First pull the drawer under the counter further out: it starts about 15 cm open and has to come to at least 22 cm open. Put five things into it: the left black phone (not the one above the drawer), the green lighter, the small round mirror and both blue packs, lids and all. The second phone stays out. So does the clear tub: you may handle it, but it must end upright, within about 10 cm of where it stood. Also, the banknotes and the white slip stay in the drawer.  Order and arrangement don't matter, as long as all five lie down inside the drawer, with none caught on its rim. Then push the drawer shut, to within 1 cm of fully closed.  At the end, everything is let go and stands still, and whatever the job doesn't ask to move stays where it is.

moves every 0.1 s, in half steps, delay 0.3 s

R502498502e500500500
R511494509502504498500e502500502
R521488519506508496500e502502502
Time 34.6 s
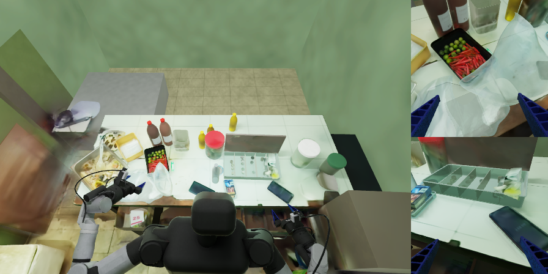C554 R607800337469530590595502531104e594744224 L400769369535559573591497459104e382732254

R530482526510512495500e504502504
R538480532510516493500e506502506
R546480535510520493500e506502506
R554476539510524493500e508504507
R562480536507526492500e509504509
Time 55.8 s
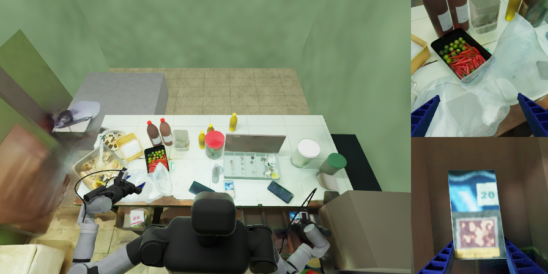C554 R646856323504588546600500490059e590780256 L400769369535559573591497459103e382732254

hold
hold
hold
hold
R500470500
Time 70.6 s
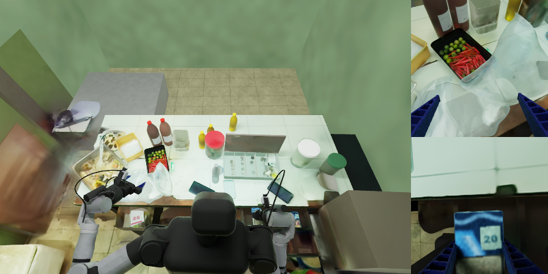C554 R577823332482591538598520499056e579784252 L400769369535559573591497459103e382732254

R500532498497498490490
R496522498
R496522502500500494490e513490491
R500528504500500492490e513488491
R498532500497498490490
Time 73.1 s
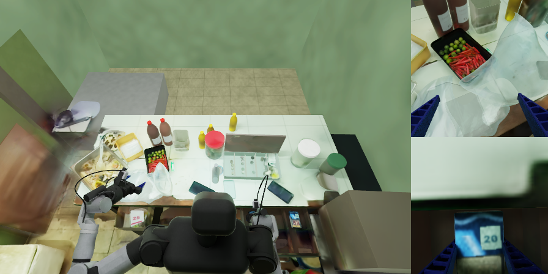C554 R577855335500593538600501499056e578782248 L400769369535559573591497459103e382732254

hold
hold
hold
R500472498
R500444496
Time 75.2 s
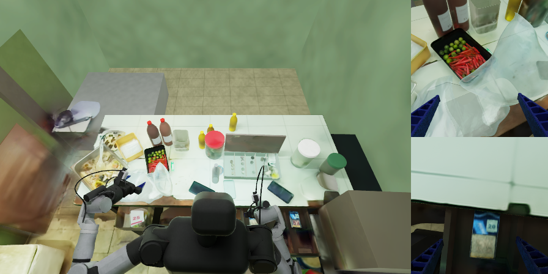C554 R572828339493593537599502514094e591779258 L400769369535559573591497459103e382732254

R376404566517474523500e497506614
R383400553515472521500e495496613
R394406535513472517500e492488605
R415418521511476511500e491484589
R438438510508482506500e492484567
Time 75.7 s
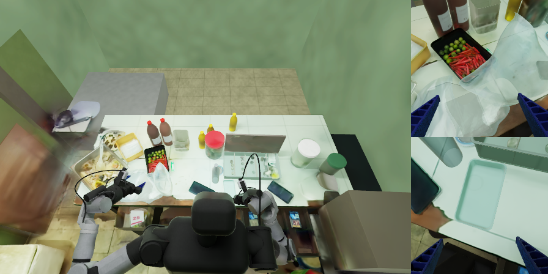C554 R542807357465583544592520535094e591783282 L400769369535559573591497459103e382732254

R464462504506488504500e494490540
R486486499e497496514
hold
hold
hold
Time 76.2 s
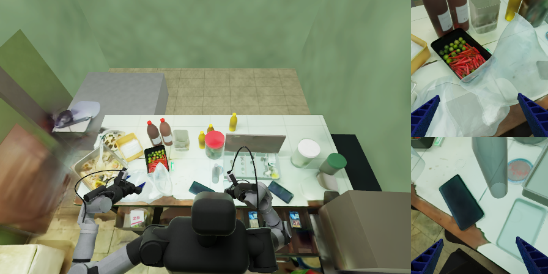C554 R525792360451576543583524551094e589780300 L400769369535559573591497459103e382732254

hold
R494502502e496500506
R478506505496494500500e491498519
R456512507492486502500e480496535
R434518508488480503500e471492548
R416524505486476501500e462488560
R404530502484470497500e454482571
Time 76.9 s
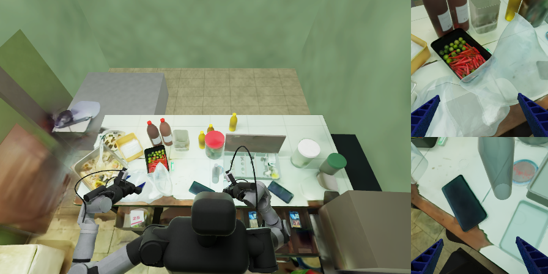C554 R522792361449576541581525553094e588779303 L400769369535559573591497459103e382732254

R397536494483466491500e446474575
R397544490483464487500e439466578
R405552486485464481500e434460574
R421558485488466475500e432452570
R439562488492470468500e432448564
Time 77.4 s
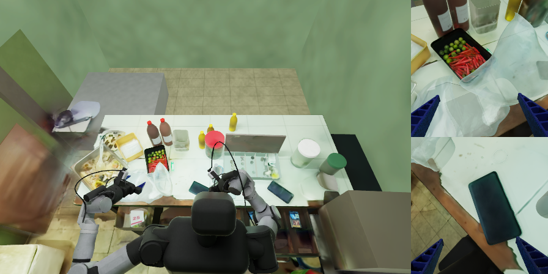C554 R499799361444581517566532568094e577775318 L400769369535559573591497459103e382732254

R460564496496474464500e431444556
R478562507502476462500e433442548
R497556520506482462500e438442538
R512548529508488465500e444446529
R522536537510490467500e453452521
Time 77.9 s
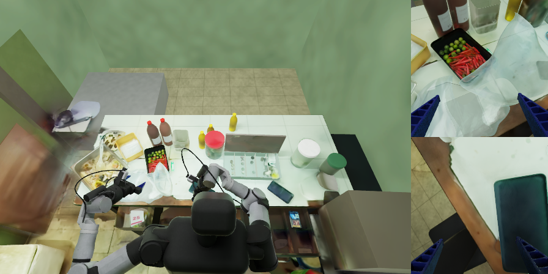C554 R482814358464593497552523582094e560763335 L400769369535559573591497459103e382732254

R524526539510494471500e459460517
R520514533509496479500e471470510
R515508523505498488500e484482505
R507504510e494492502
R502502504
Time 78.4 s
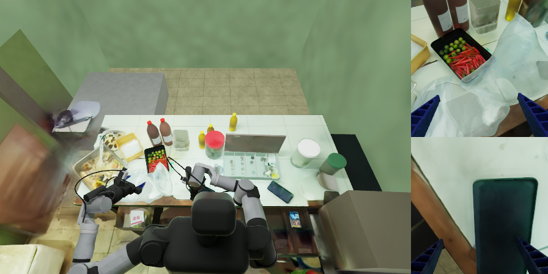C554 R485823366490600501547503588094e547752341 L400769369535559573591497459103e382732254

hold
hold
hold
hold
R509504509
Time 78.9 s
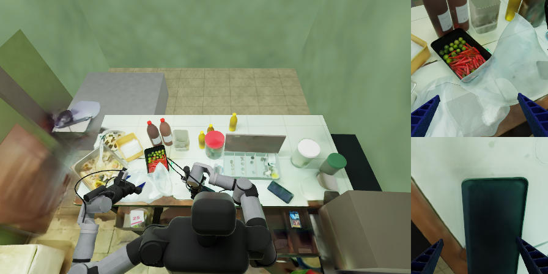C554 R486824368494600503546500589094e545749342 L400769369535559573591497459103e382732254

R513508517
R519512523
R517510519500504500500e510486507
R511518511e506488506
R506524508
R504522500
R502514500
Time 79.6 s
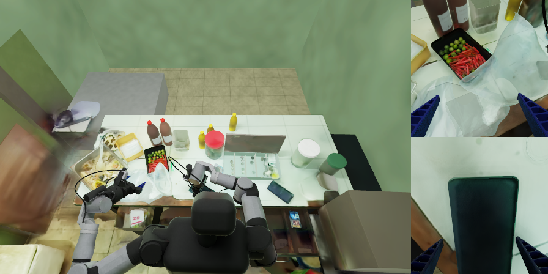C554 R488826371493600503547501588094e546749342 L400769369535559573591497459103e382732254

R502510502
R502508502500500500473
R502504500500500500473
R502502500500500500484
R502502500500500500487
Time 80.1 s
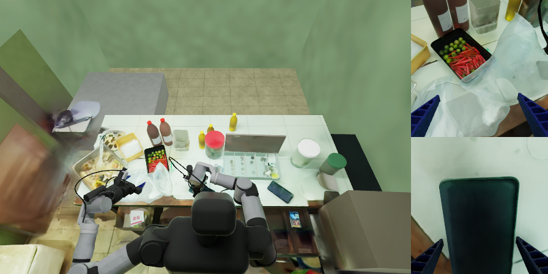C554 R489829372494600503547500588089e546749342 L400769369535559573591497459103e382732254

R502502500500500500487
R502502500500500500487
R502488500
R502474500
R509460477500508500490e525472513
R515454455502516500490e541472514
R521454445502516498490
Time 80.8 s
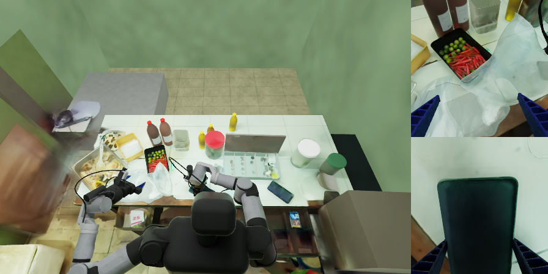C554 R489829371494600503547500588081e547749342 L400769369535559573591497459103e382732254

R518456441500516500490
R520466465502510502490
R523478487
R524482499502502502490e530476506
R524482497e530472506
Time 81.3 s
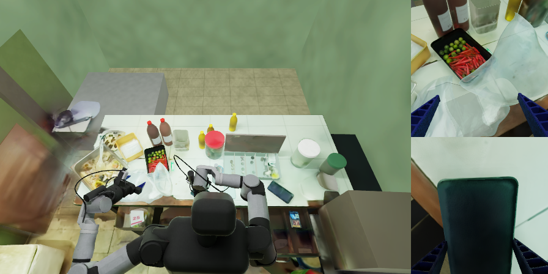C554 R494818360495600504559500581081e555744344 L400769369535559573591497459103e382732254

R526482500502502502490
R524484499
R524482499502504502490
R524482497
R524482497500504502490
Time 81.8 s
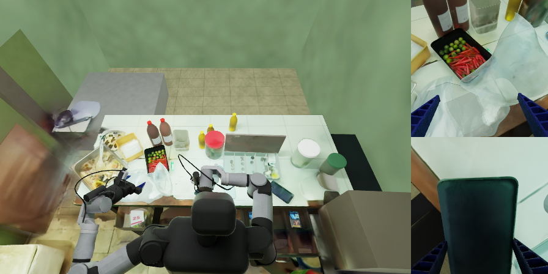C554 R500814359493600505561500580081e564740345 L400769369535559573591497459103e382732254

R524484497e528474498
R526484498502502502490e530472498
R526482500504502500490
R524482497502504500490
R524482497
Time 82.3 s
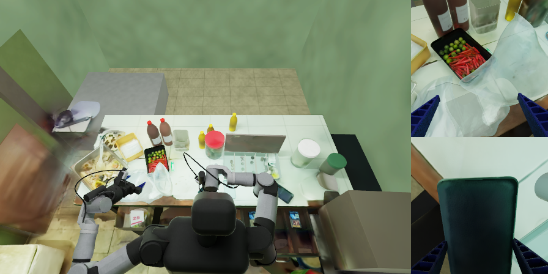C554 R506811358492600506563501578081e571737344 L400769369535559573591497459103e382732254

R526482498502502502490
R526482498502504502490
R524482497
R524482497502502502490
R524484499502504502490e529478490
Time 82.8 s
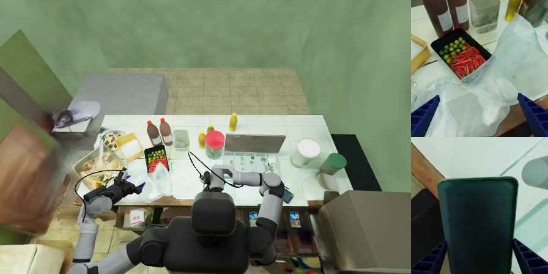C554 R513807357492599508565500576081e578734343 L400769369535559573591497459103e382732254

R524484499e529476490
R526482498502502502490
R526482498
R524482499502504502490
R522484497
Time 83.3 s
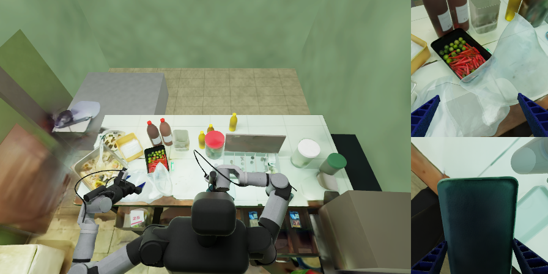C554 R519803356491599509567500574081e585730340 L400769369535559573591497459103e382732254

R512490497
R512490499
R516488499502502502490
R518486501
R514488499
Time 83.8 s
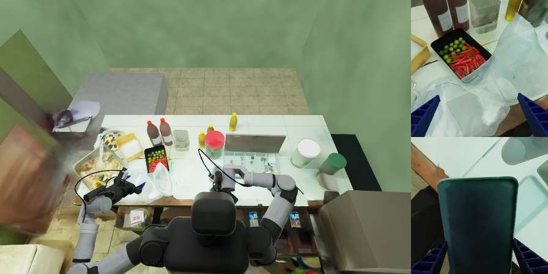C554 R524800356490599510569500573081e590727337 L400769369535559573591497459103e382732254

R512488499500502502490
R512490499
R512492499
R510492499502502502490
R508492500
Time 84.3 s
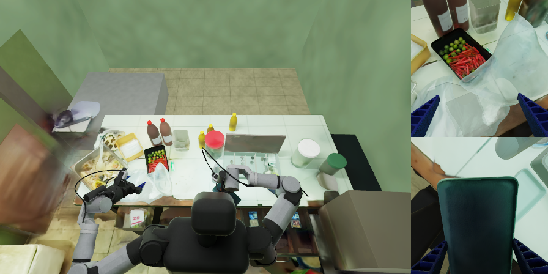C554 R528798355489599511570500571081e594726335 L400769369535559573591497459103e382732254

R506492500
R506492500
R506492502
R506494502
R506494500
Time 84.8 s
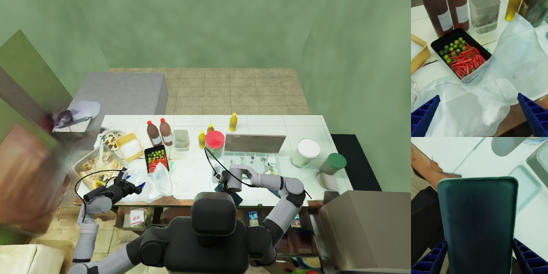C554 R530797355489599511571500571081e597725333 L400769369535559573591497459103e382732254

R508494500502502500490
R508494500
R506494502
R506492502
R506492500
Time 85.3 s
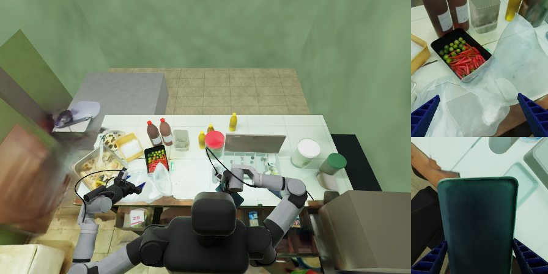C554 R532796354489599512571500570081e599724332 L400769369535559573591497459103e382732254

R506494500500502502490
R504496500
R502496502
R500496502
hold
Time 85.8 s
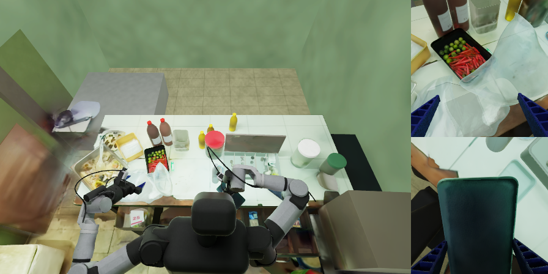C554 R534795354488599512572500569081e600723331 L400769369535559573591497459103e382732254

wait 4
R500500500e502502498
R498502500500500502490e504508496
R498506498498500506490e508520494
R498510498498502508490e511530489
R500514498496504508490e513538485
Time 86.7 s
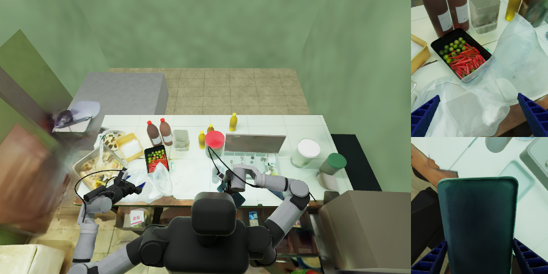C554 R534794355488599512572501569081e601723330 L400769369535559573591497459103e382732254

R500516496497506510490e515544481
R502518498497508512490e518552473
R510520497497508514490e522556465
R516522499495512514490e523558456
R528524498495516512490e523558451
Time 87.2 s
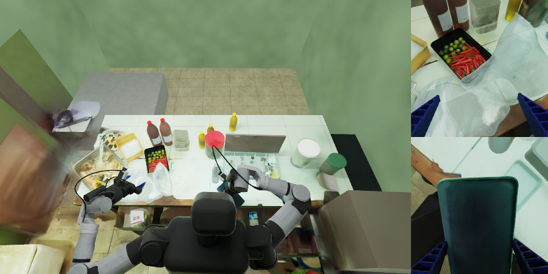C554 R534797354480597510574508567081e604732326 L400769369535559573591497459103e382732254

R538528500497518512490e524558440
R548532497497522510490e524556432
R560534492494524508490e522552427
R572536490496524504490e519546421
R587538485496528500490e519538413
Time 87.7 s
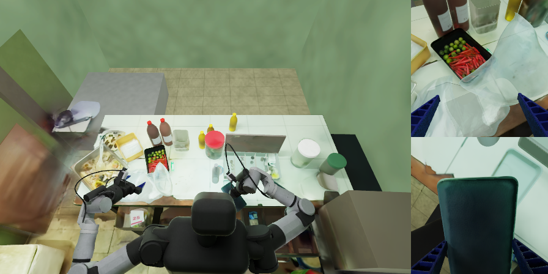C554 R540803354471595511580518557081e610746313 L400769369535559573591497459103e382732254

R595538474494530498490e516530409
R604538466494530496490e514520407
R612538457494528492490e510512405
R615534449493528488490e507506409
R613528441491528487490e503498414
